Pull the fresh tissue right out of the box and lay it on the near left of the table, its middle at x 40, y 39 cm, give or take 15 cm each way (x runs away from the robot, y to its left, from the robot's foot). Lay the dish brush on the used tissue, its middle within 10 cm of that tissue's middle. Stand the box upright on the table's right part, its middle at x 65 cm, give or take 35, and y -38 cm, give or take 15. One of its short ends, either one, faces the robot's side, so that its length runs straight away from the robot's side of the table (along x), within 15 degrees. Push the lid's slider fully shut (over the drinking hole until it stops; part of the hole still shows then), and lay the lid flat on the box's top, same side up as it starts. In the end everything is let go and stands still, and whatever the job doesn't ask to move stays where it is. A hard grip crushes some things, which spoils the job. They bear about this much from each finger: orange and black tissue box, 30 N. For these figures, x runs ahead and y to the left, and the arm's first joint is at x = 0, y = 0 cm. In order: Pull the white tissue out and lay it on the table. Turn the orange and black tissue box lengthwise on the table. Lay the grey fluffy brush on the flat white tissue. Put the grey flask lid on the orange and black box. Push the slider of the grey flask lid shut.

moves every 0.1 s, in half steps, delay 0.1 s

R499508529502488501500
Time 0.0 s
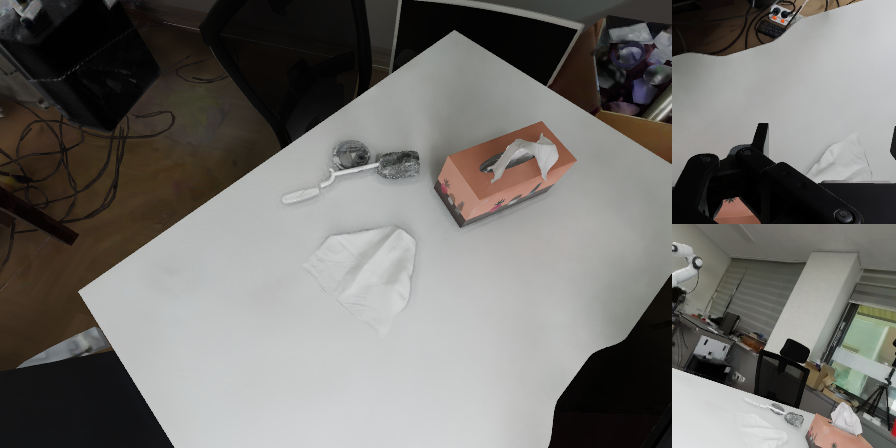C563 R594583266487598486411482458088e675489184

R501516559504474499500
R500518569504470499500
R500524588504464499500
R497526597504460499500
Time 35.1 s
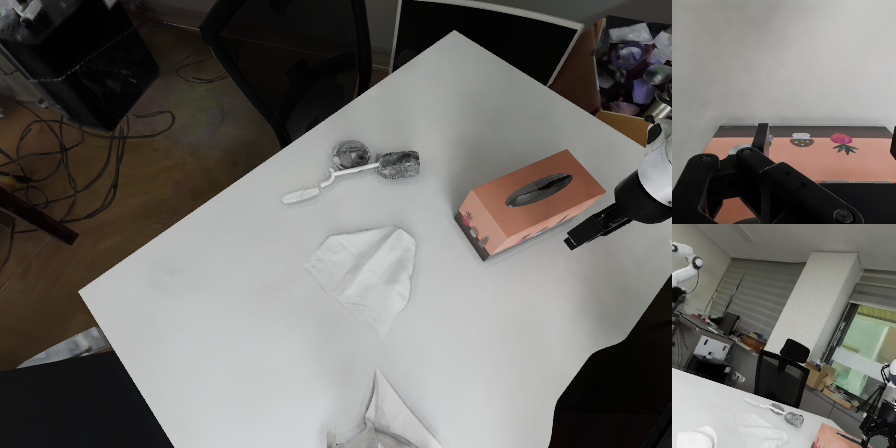C563 R610643313500600500408500460088e640490245

R497504503
R499504504
R499504504
R499504504
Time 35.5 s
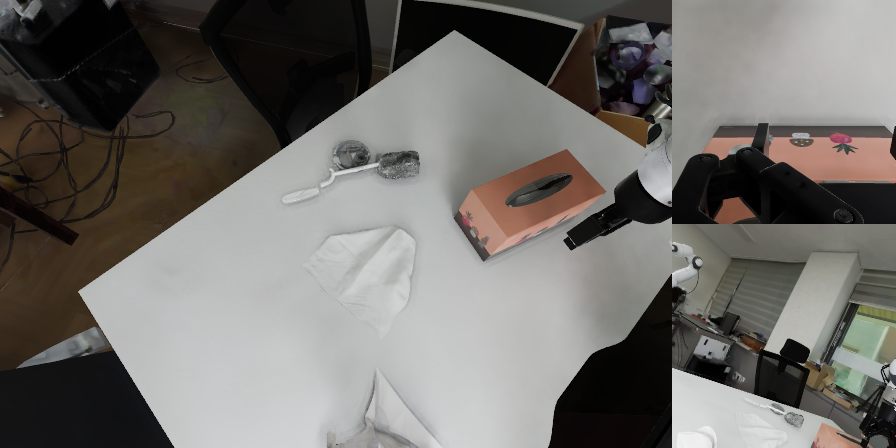C563 R610643313500600500408500460088e640490245

R499504504
R499504504
R499504504
R478524510502498501500
R457544518505496504500
R454550520505494504500
R463570518504496501500
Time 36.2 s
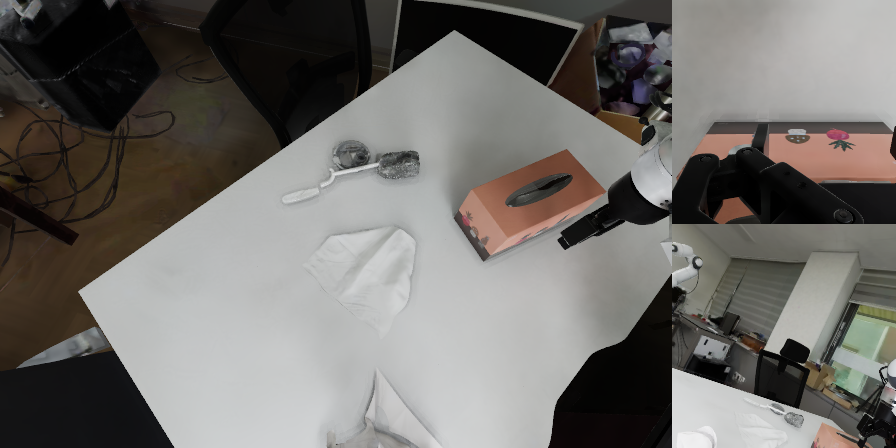C563 R607646314498600502408499460088e639492248

R476586516
R487588515
R489580528
R487566544
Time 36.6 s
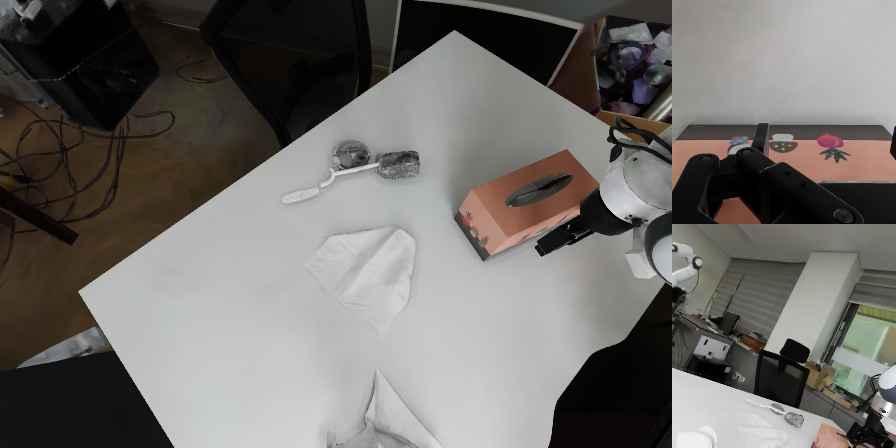C563 R603656315497600503409498459088e635498256

R478542558501500496500
R470522564501504496500
R461510566501516496500
R454506563499526498500
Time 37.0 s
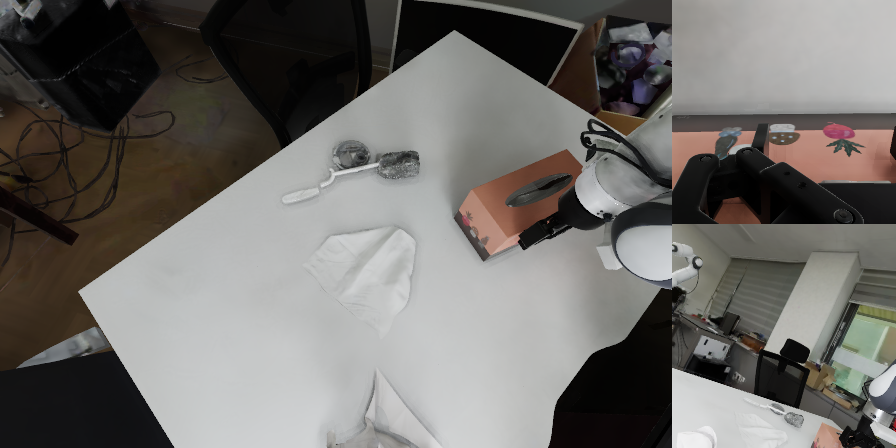C563 R599662322496600504408498461088e632505263

R448504568497538497500
R444506573495544496500
R444506579495548496500
R447508584495548496500
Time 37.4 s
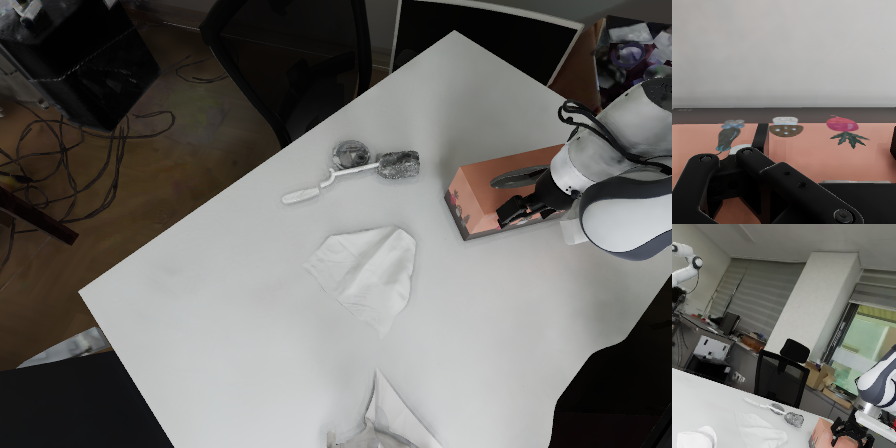C563 R592662332496600505402497480088e628509265

R452510590495550496500
R459510592494550498500
R464512596494550498500
R470512598494550498500
